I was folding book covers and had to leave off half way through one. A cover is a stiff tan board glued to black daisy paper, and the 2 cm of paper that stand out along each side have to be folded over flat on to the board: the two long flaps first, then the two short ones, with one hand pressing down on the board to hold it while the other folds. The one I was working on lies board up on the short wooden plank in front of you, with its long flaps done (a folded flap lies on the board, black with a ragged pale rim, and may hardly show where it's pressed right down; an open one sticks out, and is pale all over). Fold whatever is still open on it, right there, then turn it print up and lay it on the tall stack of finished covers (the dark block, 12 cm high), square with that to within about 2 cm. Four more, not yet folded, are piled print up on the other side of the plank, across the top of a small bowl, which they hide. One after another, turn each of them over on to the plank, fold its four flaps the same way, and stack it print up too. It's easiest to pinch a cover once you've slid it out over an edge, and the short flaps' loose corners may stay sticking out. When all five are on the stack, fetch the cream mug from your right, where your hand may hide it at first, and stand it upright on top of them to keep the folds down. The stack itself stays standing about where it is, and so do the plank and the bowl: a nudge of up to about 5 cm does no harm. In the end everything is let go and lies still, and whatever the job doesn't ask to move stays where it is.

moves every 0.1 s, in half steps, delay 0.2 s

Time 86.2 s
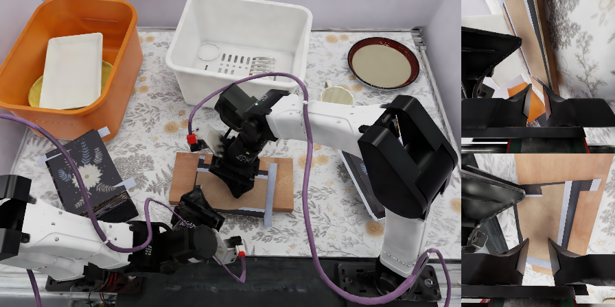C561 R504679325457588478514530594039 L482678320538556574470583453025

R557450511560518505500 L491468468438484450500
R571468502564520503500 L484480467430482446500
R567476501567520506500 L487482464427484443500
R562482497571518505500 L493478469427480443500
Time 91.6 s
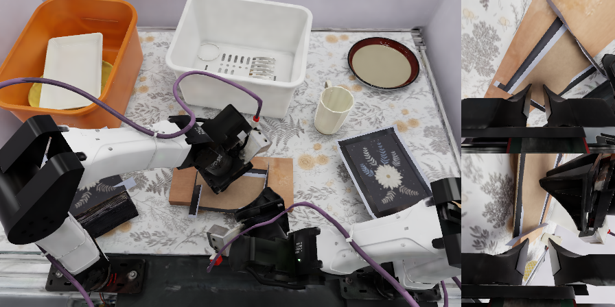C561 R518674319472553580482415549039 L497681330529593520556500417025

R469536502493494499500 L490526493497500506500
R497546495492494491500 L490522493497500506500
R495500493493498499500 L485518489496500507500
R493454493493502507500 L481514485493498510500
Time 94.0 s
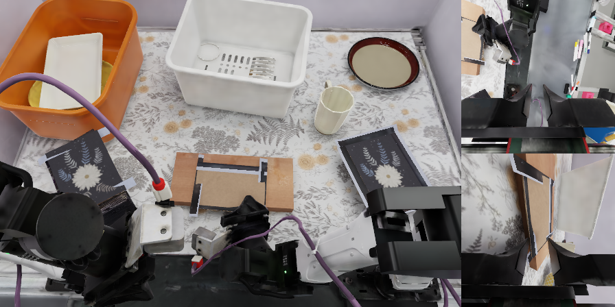C561 R508680315460543581508414550039 L475620263567572485512469406025

R497504497 L497482497497498495500
L499486501
L499486501
L499486504
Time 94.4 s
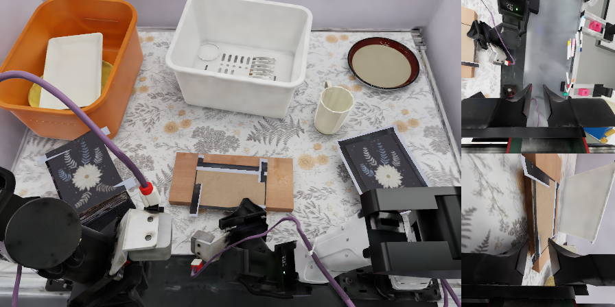C561 R507682315458545579506414551039 L474618261569571483510467406025

L499486504
L499490501
L499494501
hold
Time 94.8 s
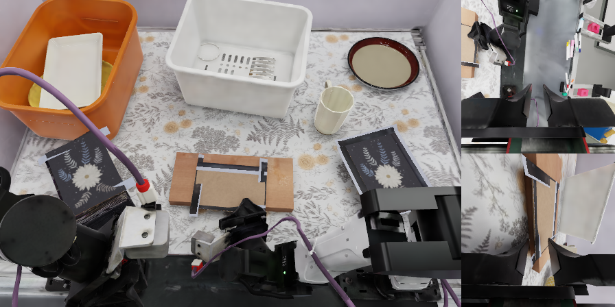C561 R507682315458545579505414551039 L474617261570569483510467406025

hold
hold
R499494504499500501494
R499488507500500503494
R500486508500500500487
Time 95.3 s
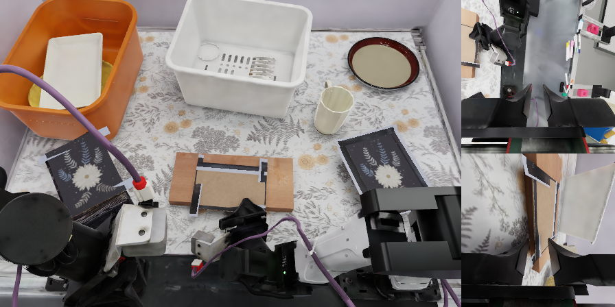C561 R507682315458545579505414551038 L474617261570569483510467406025

R500484506499500499487
R493476502499498501487
R487470499499498501487
R494472500500498497488
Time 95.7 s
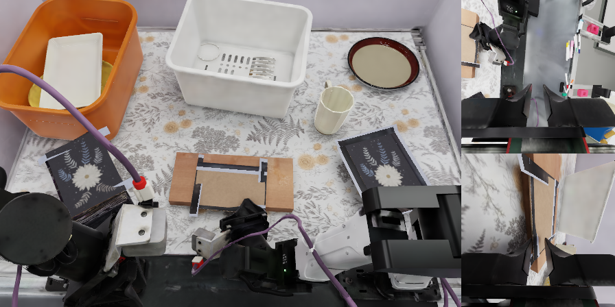C561 R508681316459545579505414551021 L474617261570569483510467406025

R501474501498498493490
R507456504501498490493
R510442507499500489493
R495410509500500500494
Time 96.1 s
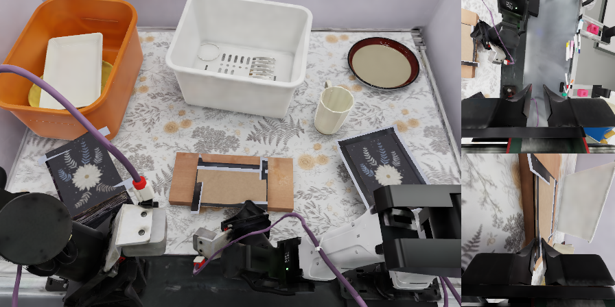C561 R509679316460546579502414551010 L474617261570569483510467406025

R481388512498502511495
R482414508498500511495
R486448501497498506500
R494482497
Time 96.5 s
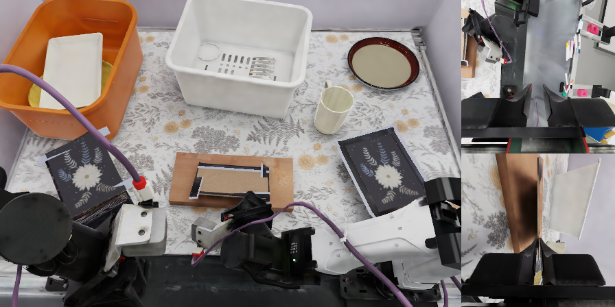C561 R508665318459543580507414550003 L474617261570569483510467406025

R494494497
R491490498499498499504
R490488499
R490486499
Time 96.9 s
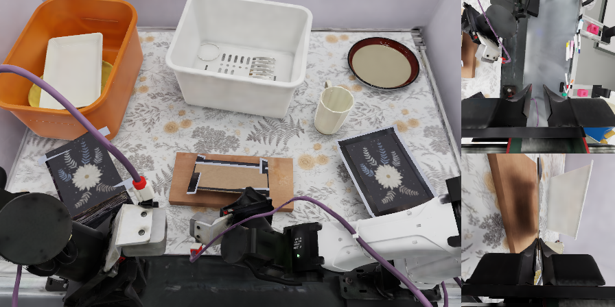C561 R509665318459544580505414551003 L474617261570569483510467406025

R489486501
R493490499
R497494500
hold
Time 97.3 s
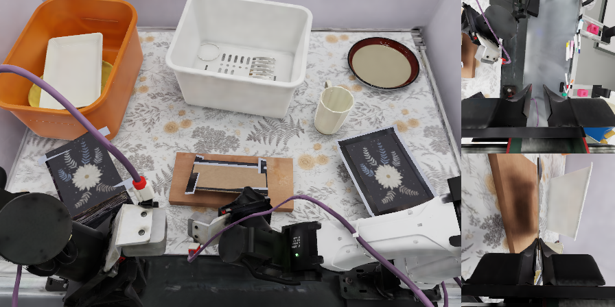C561 R507663318458545579505414551003 L474617261570569483510467406025

hold
hold
hold
hold
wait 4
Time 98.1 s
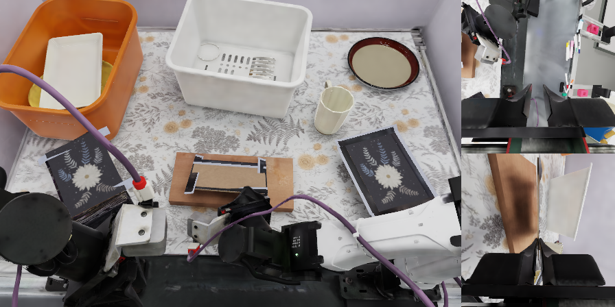C561 R508663318458545579505414551003 L474617261570569483510467406025

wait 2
R480484490475502516500
R459466480451504531500
R433434475429508552500
R422418470416508564500
R423436469406508561500
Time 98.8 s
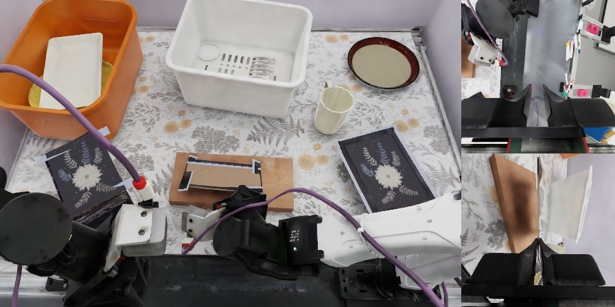C561 R501656317453549573517424562003 L474617261570569483510467406025

R424460465397506555500
R427470462391506550500
R425474457389506549500
R423468458385506548500
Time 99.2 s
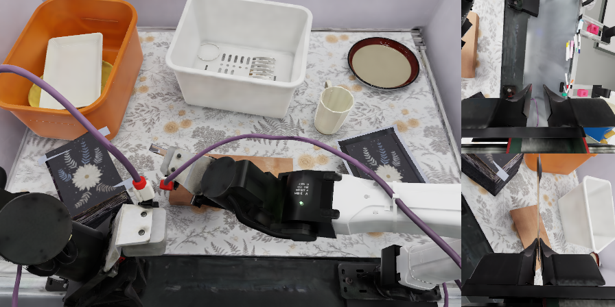C561 R489639318437555555542465584003 L474617261570569483510467406025

R420460458384508546500
R406452467382508545500
R394450475382508542500
R376468489386504538500
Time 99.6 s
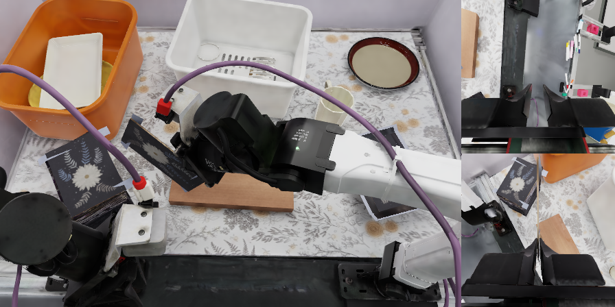C561 R478628317425557532550519584003 L474617261570569483510467406025

R367488499390500533500
R366516509395498527500
R368532516398498524500
R374534524412498523500
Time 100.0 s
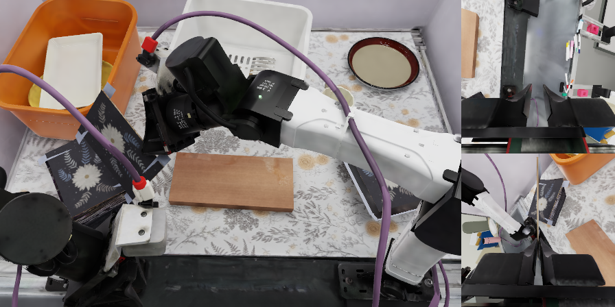C561 R459624321416553510547564561003 L474617261570569483510467406025

R379526531425498524500
R407534514456498519500
R433546497481496515500
R468542482493494510500
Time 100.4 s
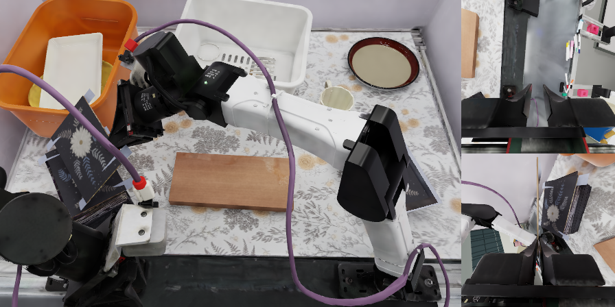C561 R441632328412547495543584532003 L474617261570569483510467406025

R480536480498492509500
R490548478496492502500
R493554475494492497500
R493546475494492497500
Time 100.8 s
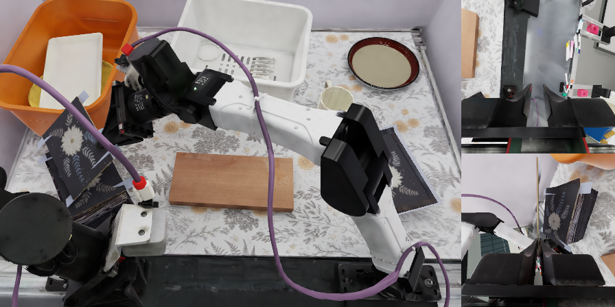C561 R439635329410544496541586531003 L474617261570569483510467406025

R493538475494492500500
R492530476494492500500
R492530476494492500500
R492526476494492500500
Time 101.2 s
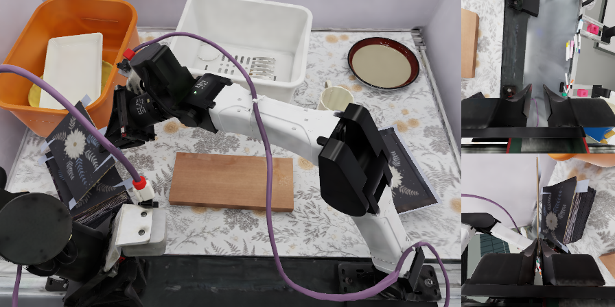C561 R439638329411545496542586530003 L474617261570569483510467406025

R492526476494492500500
R493526478494492500500
R495522482496494499500
R497518492
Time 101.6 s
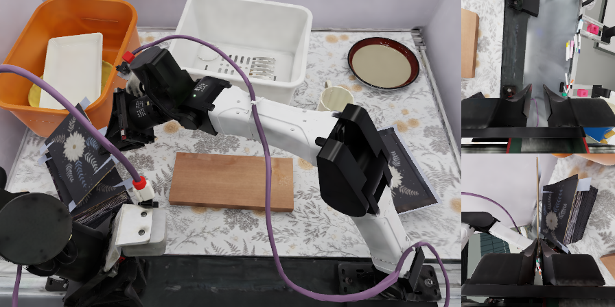C561 R439639327411544493540586530003 L474617261570569483510467406025

R499512499
R500506503
R502502504
hold
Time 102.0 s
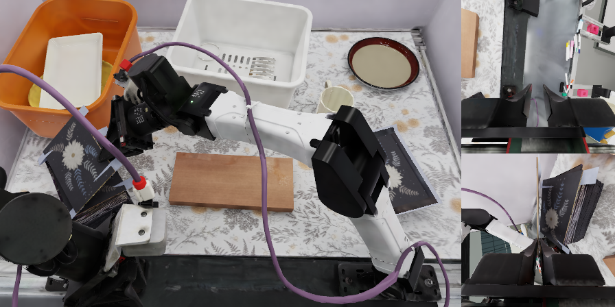C561 R438641325411544491540587530003 L474617261570569483510467406025

hold
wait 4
R500514503507502490530 L500500500500500500511
R499530501514502478530 L500500500500500500511
R499542504520502475524 L500500500500500500508
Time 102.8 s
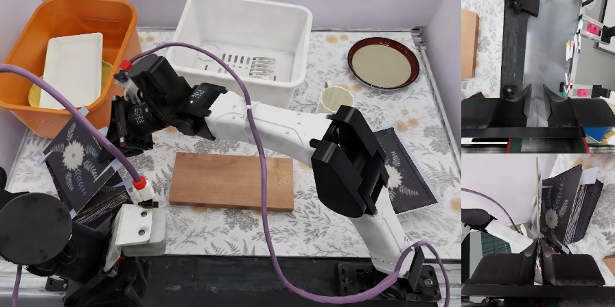C561 R438641325411544491540587530007 L474617261570569483510467406028

R499546504523502475500
R498542496520500478500
R494532495519500482500
R503502505514498494500
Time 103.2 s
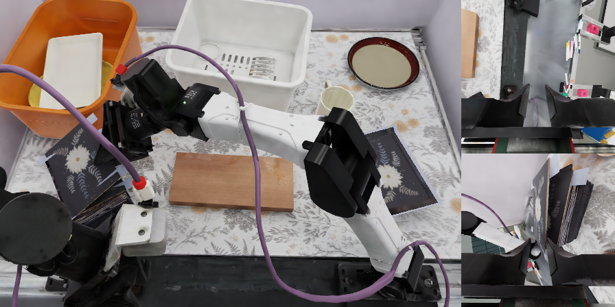C561 R438648325416554494549580535032 L474617261570569483510467406035

R518476513511496502500
R537470525509498505500
R551470530507496504500
R572468543507498501500 L542504510494482492500
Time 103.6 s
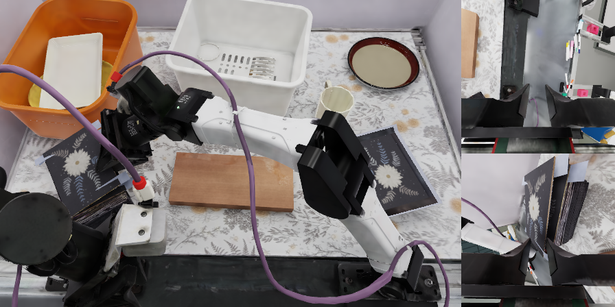C561 R438651325418556494550577539032 L474617261570569483510467406035

R578452551509498502500 L580508521486464482500
R597450541517498499500 L619524544480446477500
R616458526521498495500 L638542562476434476500
R648474512523498486500 L646550577472430475500
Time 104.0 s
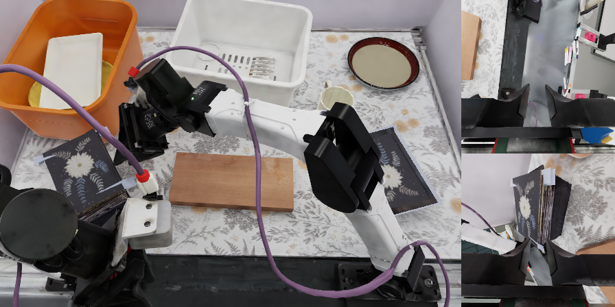C561 R447652333419558495552576538032 L481618264575565488519462409035

R668480510527498481500 L649550582469430472500
R685484512529498480500 L645548587467434468500
R693488515530500478500 L642546590466436467500
R696492514530502478500 L635542592468438464500
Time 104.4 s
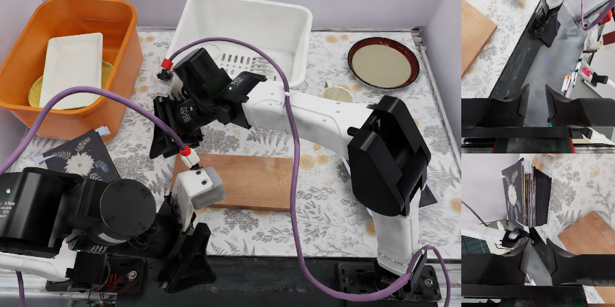C561 R469651334423564500557569544032 L500629276579561508546450427035

R696496512531502477500 L630540592468440461500
R695502510533504478500 L623538591469442459500
R696506509533504478500 L614538591469442456500
R694510502533506481500 L609532592471444455500
